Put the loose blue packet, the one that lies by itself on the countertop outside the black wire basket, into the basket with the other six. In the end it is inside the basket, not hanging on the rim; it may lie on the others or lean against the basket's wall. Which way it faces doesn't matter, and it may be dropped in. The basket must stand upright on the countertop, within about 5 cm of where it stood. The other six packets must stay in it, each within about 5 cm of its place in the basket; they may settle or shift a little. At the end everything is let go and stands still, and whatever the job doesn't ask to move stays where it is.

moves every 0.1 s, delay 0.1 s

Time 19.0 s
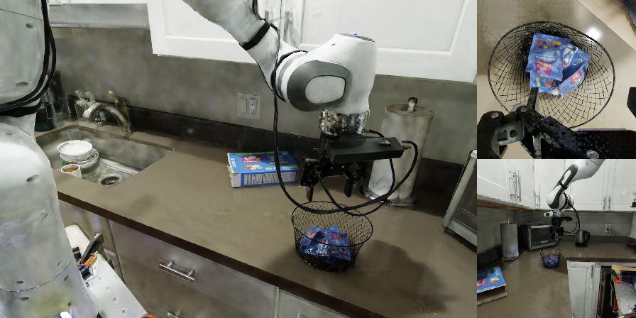C527 R551602397500600500401500484088e451478368

hold
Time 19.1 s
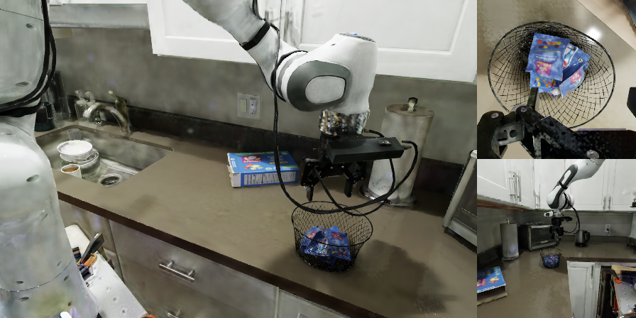C527 R551602397500600500401500484088e451478368

done
